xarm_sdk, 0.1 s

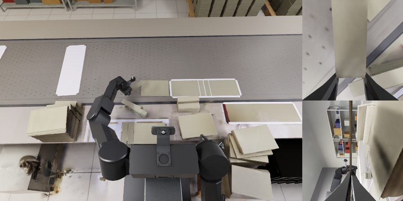R 224 -278 131, 95 30 1, 1 1 -100, 2. L 587 229 94, 13 -15 -98, -73 -69 1, 37. Camera -159 43 1249, 50 0 -86, 0 -100 -1
right.set_servo_cartesian([224.2, -277.6, 130.8, -89.3, 0.5, -72.7])
right.set_gripper_position(14)
left.set_servo_cartesian([586.8, 229.1, 94.0, 179.2, -11.5, -46.4])
left.set_gripper_position(312)

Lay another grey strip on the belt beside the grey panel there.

right.set_servo_cartesian([224.3, -277.5, 130.7, -89.4, 0.6, -72.7])
right.set_gripper_position(0)
left.set_servo_cartesian([585.8, 211.2, 85.1, 178.7, -11.4, -38.3])
left.set_gripper_position(220)
